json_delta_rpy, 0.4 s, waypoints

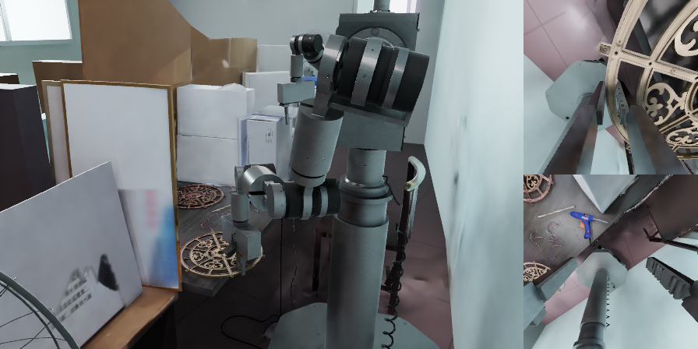R 316 -439 364, -3 0 -100, -70 -71 2, 78. L 338 157 42, 0 0 -100, 77 -64 0, 11. Base. Camera -12 1095 704, 28 -90 -34, -96 -29 0

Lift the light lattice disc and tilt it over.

{"right": {"position": {"x": 0.6, "y": 0.0, "z": 0.6}, "rotation": {"roll": 0.0, "pitch": -0.1, "yaw": -0.1}}, "left": {"position": {"x": -0.8, "y": -1.4, "z": 11.9}, "rotation": {"roll": 0.2, "pitch": 0.3, "yaw": -0.2}, "grip": 0.00}, "base": {"forward": -0.3, "left": 0.2, "turn_left": -0.1}}
